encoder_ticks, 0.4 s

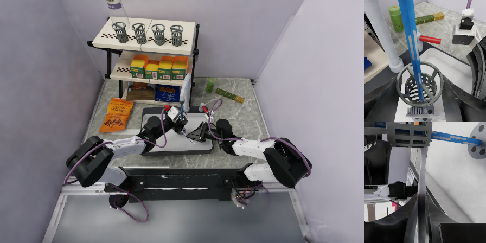R joints 32 78 20 39 -31 65, 217 -29 126, 41 88 -26, 16 -35 -92, 12. L joints -44 83 31 49 8 2, 297 4 181, 63 -77 -3, -77 -63 -2, 58. Camera -131 33 864, 51 -3 -86, -3 -100 2
2415,2936,2276,2494,1698,2785,12,1551,2987,2399,2607,2139,2070,58

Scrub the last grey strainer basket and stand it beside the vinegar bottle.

2414,2864,2231,2518,1675,2780,0,1546,2987,2400,2603,2133,2068,16
